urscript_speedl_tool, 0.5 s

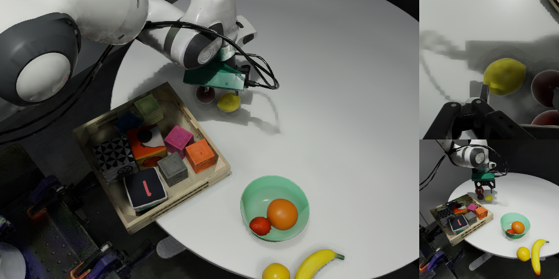R 33 912 651, 8 100 1, -97 8 24, 76. Camera 986, 0 87 49, 100 0 0

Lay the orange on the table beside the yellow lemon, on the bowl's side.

speedl(in_tool([0.112, -0.091, -0.017, 0.09, -0.09, 0.57]), a=5)
rq_move(35)
